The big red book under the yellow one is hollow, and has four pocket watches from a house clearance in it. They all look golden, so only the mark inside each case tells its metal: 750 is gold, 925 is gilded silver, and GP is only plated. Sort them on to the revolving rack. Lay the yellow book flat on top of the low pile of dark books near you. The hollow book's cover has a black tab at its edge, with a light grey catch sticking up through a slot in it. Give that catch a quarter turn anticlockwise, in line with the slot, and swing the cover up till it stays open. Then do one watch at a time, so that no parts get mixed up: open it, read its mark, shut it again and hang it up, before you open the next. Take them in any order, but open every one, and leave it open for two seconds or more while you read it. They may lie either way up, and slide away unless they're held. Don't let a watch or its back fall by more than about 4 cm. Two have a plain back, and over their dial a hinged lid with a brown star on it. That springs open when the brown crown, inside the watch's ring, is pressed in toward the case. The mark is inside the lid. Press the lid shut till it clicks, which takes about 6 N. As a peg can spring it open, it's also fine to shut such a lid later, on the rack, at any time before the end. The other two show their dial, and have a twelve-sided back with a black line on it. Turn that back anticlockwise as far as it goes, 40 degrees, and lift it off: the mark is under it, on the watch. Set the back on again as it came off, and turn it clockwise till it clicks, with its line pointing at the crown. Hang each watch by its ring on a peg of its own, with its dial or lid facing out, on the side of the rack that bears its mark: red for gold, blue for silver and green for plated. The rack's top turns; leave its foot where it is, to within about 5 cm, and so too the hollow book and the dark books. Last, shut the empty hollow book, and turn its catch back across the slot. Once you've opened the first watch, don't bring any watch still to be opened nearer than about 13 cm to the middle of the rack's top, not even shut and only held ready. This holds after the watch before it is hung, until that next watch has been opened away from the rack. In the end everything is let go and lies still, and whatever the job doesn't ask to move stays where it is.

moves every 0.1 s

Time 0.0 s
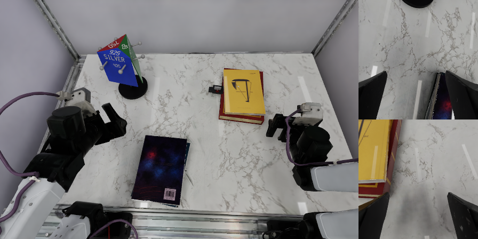C561 R587667336511528595599500488088 L440645323505556583595473513088

R502494507497496509500 L521495517505507502490
R504487513495492517500 L543489533510515504490
R506480519494489524500 L564488544513523503483
R504470524496488527500 L572486549514526502490
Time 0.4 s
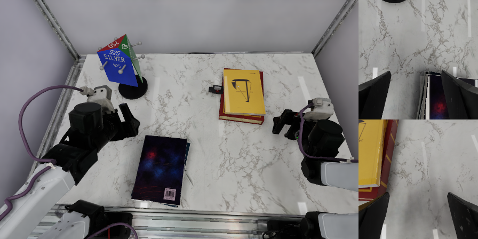C561 R591666337507534594599509489088 L451648326515558580597475500076

R496478521493485528500 L570476552518525501483
R493489516490484529500 L572464556522525499490
R490493514489485530500 L575459559524526498483
R489496515489485530500 L576463557522527498490
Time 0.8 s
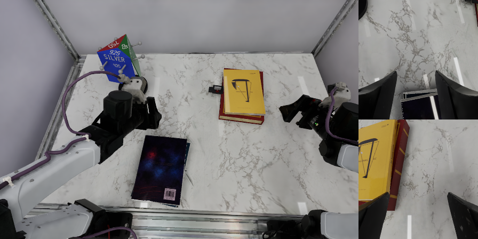C561 R594660345488539591593536497088 L474653338534555576594479473054

R486497515489486530500 L576467554521527499483
R486494516491486529500 L576469551520528499490
R486491519493487529500 L576472548518528499483
R486489520494488528500 L575475545517529500490
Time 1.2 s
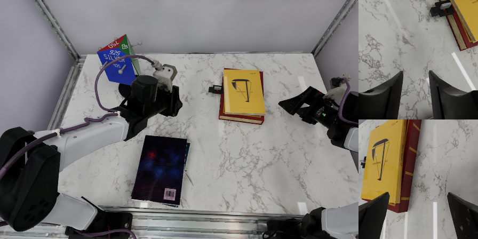C561 R592662350469542585581559501088 L495653351552550570584484448035

R486490522494488528500 L574481541514529501483
R486489522494488528500 L573487536512529502489
R487489523494488528500 L572490534510530502483
R488489522494488528500 L570494531509530503490
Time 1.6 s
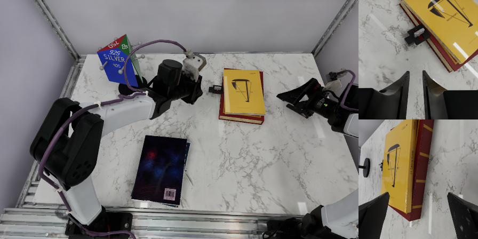C561 R590662357452537579564577503088 L516654362567546558569491428015

R487487523495487527500 L567496531509529504487
R486486524497487526500 L564498530509528504494
R484486523497486526500 L550502524509521502491
R482486523497485526500 L535507518508514500500
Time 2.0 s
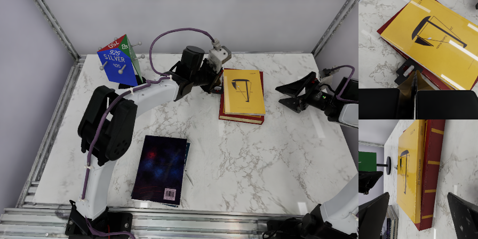C561 R587663364437528573543590502088 L534657372577545545552498414000

R485492520494488526500 L515520505504508500500
R487498517491490525500 L506526501501505500500
R489496509493492518500 L505512501503504499500
R492491505497494512500 L505502502504503498500
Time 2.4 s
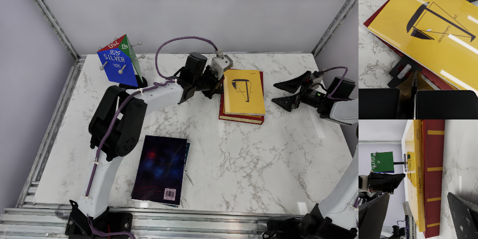C561 R585667368428521567522597494088 L535666372577549542549498413000

R495485503502495506500 L505495502504503497500
R496484504504496503500 L505493503504503497500
R497487504504496502500 L505494502504503497500
R497488504504496501500 L505494502504503497500
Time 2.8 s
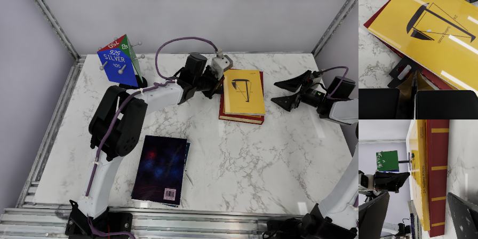C561 R585665368427518565519598494088 L536665372577547542549498413000

R497490504504497500500 L504495502503503498500
R498495502503498500500 L502498501
hold
hold
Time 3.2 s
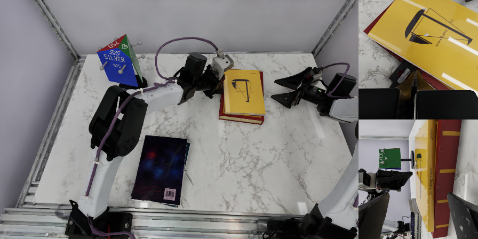C561 R584662369425516564519598498088 L537664372579545541546500411000

R500503500
R501503500
R501502500
hold
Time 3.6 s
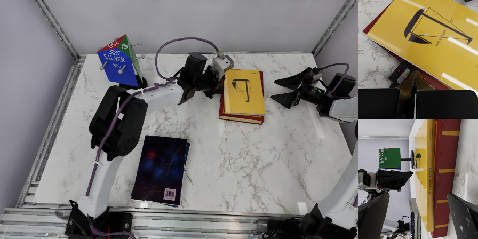C561 R584662369425516564519598498088 L537665372579545541546500411000

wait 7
R497506500499502499500 L498507500
R494510500498503499500 L497515500
R491509501499502499500 L496521500499499501500
R488507500500501500500 L494525499
R487506499 L498518501499499500500
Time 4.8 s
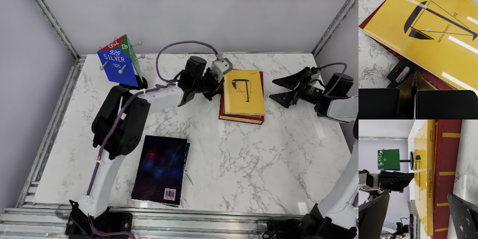C561 R582663370425516565520598499088 L536669372579545541546499411000

R487506499500499501500 L503507504501498499500
R491506498 L506505503500497500500
R494507498 L507506501497496501500
R497506498 L511505498497497501500
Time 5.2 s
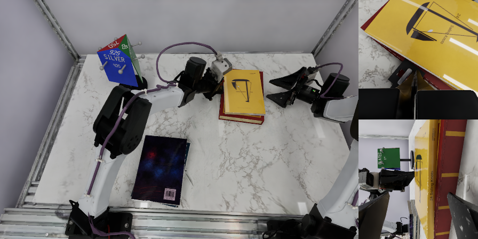C561 R580663370425515564519598499088 L537669374579544542547500412000

R498505498 L515504495496499501500
R498505498 L518503493497499501500
R497505497 L520503493497499501500
R497505497 L521503493497499501500
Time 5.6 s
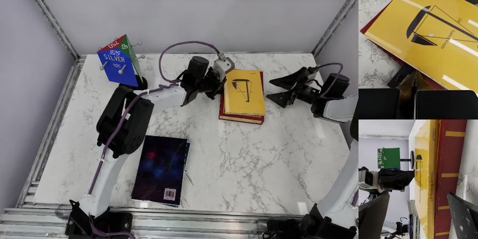C561 R580663370425515564519598500088 L539669374579544543548500412000

R498504498 L524502493
R498503499 L526501492499500500500
L525501490
L524500489499502500500
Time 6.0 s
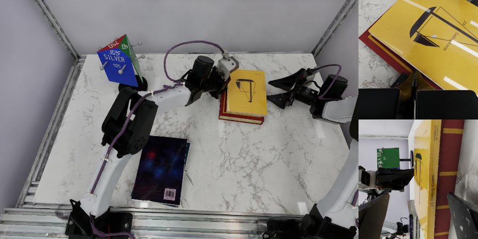C561 R579664370425515564519598499088 L542669376578544544549501413000

L522500488
L523500487498503499500
L523500486498503499500
L524500485498504499500
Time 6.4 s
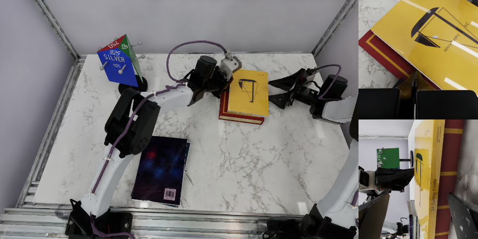C561 R579664370425515564519598498088 L545669376578544545549502413000

L525500484498504499500
L522500484498504499500
L520500484498504499500
L518500484498503499500
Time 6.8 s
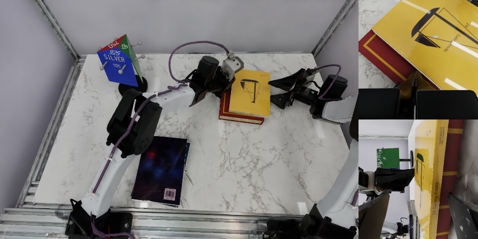C561 R579664370425515564519598498088 L546669376578543544548502413000

L517500485498503499500
L517500485498503499500
L517500485498503499500
L516500485498503499500
L513500488498503499500
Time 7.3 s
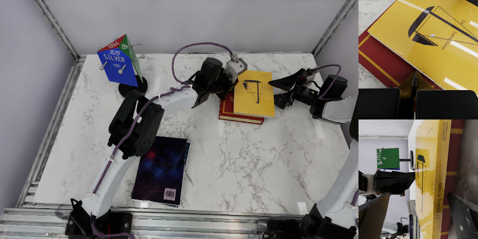C561 R579664370425515564519598498088 L550669373579543543547502412000

L506500494
hold
L495500504
L494500504
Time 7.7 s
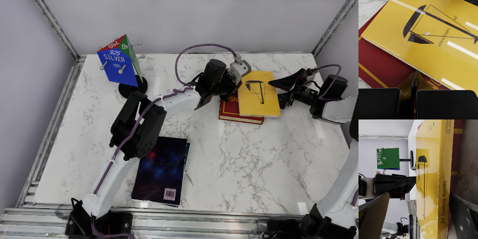C561 R579664370425515564519598498088 L552669371580543541545501411000

L494500504
L496500503
L497500502
L497500502
L497500503
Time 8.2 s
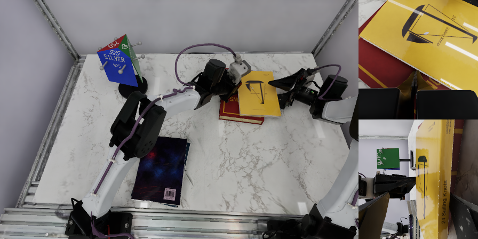C561 R579664370425515564519598498088 L552669370581543540544500410000

L497500503
L497500503
L497500503
L497500503
L498500503
L498500503
L498500503
L498500503
R500500500500500500460 L483494501499499502500
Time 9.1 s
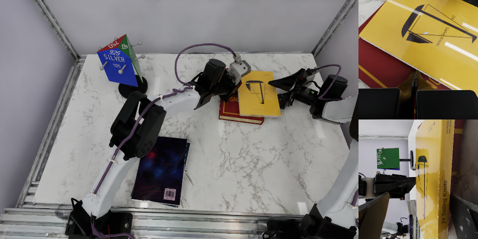C561 R579664370425515564519598498088 L552669370581543540544500410000

R500500500500500500460 L469489498497498504500
R500499500500500500460 L468482501501506499514
R500497500500500500460 L470475503504513494508
R500497500501499500460 L477469508508521489512
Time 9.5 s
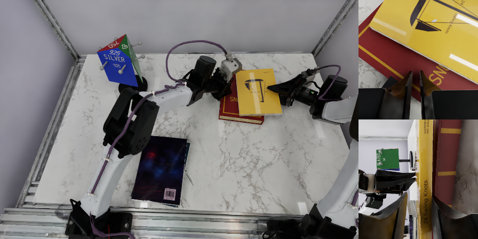C561 R579665370425516565519598498023 L544669372583543535541496409009

R500496500501499500469 L485464508510525486500
R500495500501499500487 L489467502510528486511
R500495500501499500487 L488471503509528486507
R500494500502499500487 L485479502508529487512
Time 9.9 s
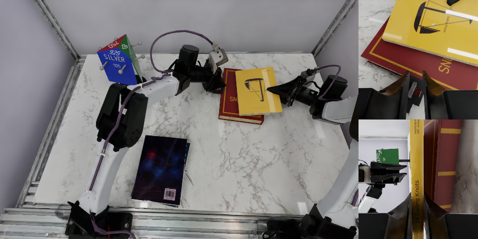C561 R579665370425516565519598498014 L538660377593530519520497402019

R500494500 L484488496505530488507
R500493500 L489498492502528490512
R500493500 L493502489501526491507
R500488499503498501490 L499505487500519493505
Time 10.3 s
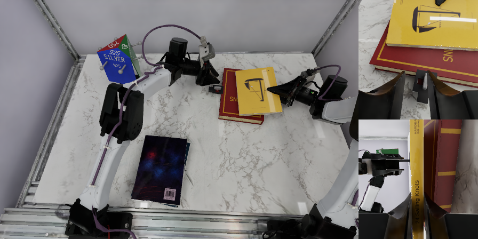C561 R579665370425516565519598498014 L534660380598521499499500400032

R500484499504497501490 L501507485500514496500
R500479498505497501490 L502504486500509498500
R500475498506496502490 L502499490501506498500
R501471498506496502490 L502496493502504498500
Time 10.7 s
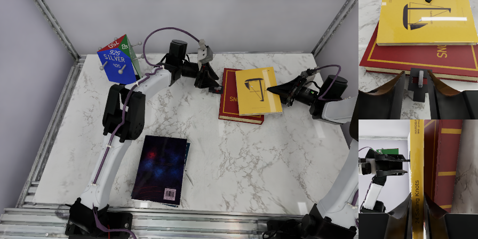C561 R579665370425516565519598498014 L534662378598519492492498400032

R501466498506497503490 L502496494502503498500
R501462499507497503490 L502497495502503499500
R501457499507497504490 L502497495502503499500
R502456500507498504490 L502497495502503499500
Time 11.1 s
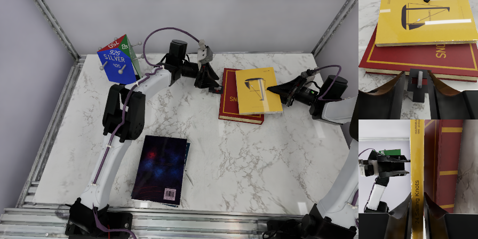C561 R579664370425515565516599495014 L534662377598518490490499400032

R502456500507498504490 L502498496
R502458499508497503490 L501498497
R502459499509497502490 L501499497
R502460499509497501490 L501499498
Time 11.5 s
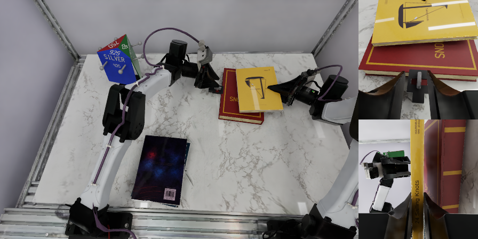C561 R579663370426514565512599493014 L534661377598517489489501401032

R501461499510497500490 L501499498
R501462498510496500490 L501499498
R501463498510496499490
R501465498510497499490 L501498499
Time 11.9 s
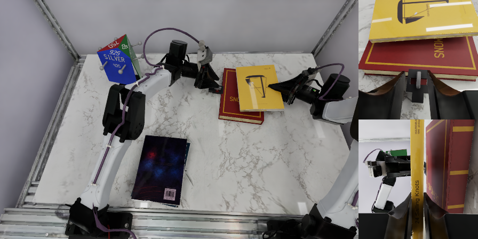C561 R579659370424511564512599496014 L534662376598518489489500401032

R500471499508497499490 L501498499
R501483500505499499490 L501498499
R501497501 L501498500
R502506503 L501498500
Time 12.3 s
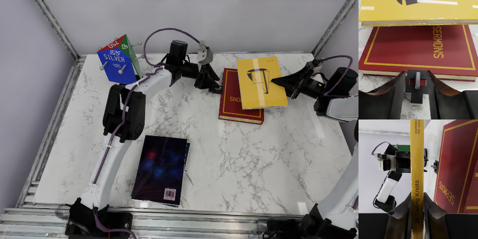C561 R578651369422507562513599505014 L534662376598518489489500401032

R502508504497502500490 L500498501
R502508504497502500490 L500498501
R502508503497502500490 L500498501
R502507504498502500490 L500498501
R502507504 L500498501
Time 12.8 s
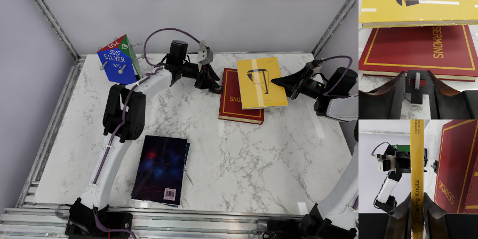C561 R578651369422508563513599504014 L534662376598518489488500401032

R502506503 L500498501
R502505503
R501505502 L500498501
R501505501
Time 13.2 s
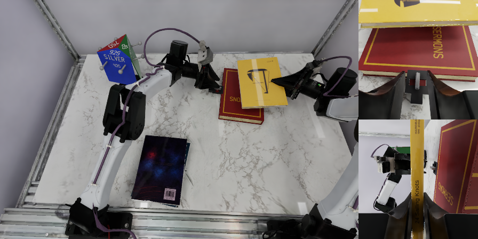C561 R579652369423508564513599503014 L534662376598518489488500401032

R501504501
hold
hold
R500497501 L500498501
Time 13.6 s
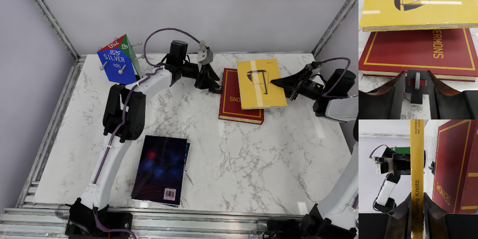C561 R579653370423509564513599502014 L534662376598518489488500401032

R500497500
R500498500
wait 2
R500494492499502500490
R499490485497504500490
R494487472497505499490
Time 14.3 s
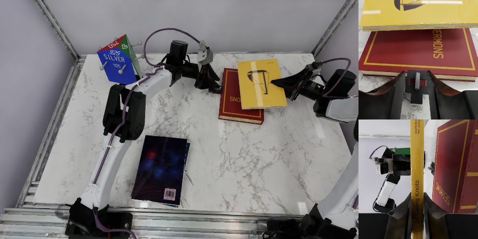C561 R579654369424510565512599500014 L534662376598518489488500401032

R489482459498505499490
R488478462501504498490
R485477462503503498490
R484481462504503498490
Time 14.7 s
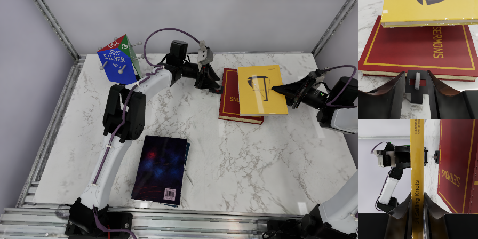C561 R576650358427512568513599496014 L534662376598518489488500401032

R482487460503503498490
R479486457502503498490
R478484458503503498490
R478484462503503498490
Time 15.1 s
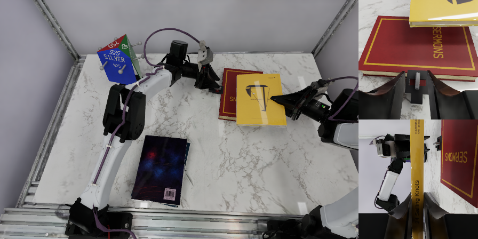C561 R572647346430514570514599495014 L534662376598518489488500401032

R473485462504503498490
R470487464503504499490
R475491470502504500490
R471491473502505500490
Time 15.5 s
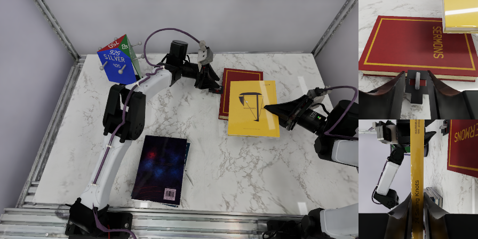C561 R564644336432514572516599496014 L534662376598518489489500401032

R469490477503507500490
R474493481502507500490
R470492482502506501490
R470491486503507502490
